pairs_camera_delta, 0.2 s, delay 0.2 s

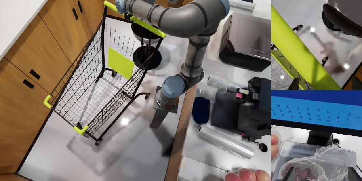R 413 615 428, 47 44 76, -22 90 -39, 87. L -2 -488 1167, 0 39 92, 96 -24 11, 88. Camera 1048, 0 -40 -92

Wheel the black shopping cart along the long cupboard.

L: position x=+0 y=+0 z=+0 rotation rx=-0.4 ry=+6.4 rz=+15.1
